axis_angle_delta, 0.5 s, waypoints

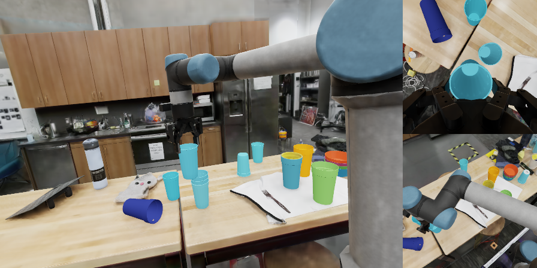R 438 335 289, 0 0 -100, 43 -90 1, 71. Camera -211 438 495, 94 -23 -24, -26 -96 -10

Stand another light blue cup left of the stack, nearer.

position: -4.0 6.1 -14.2; rotation: -0.01 0.02 1.00 13.7; gripper: 3.0
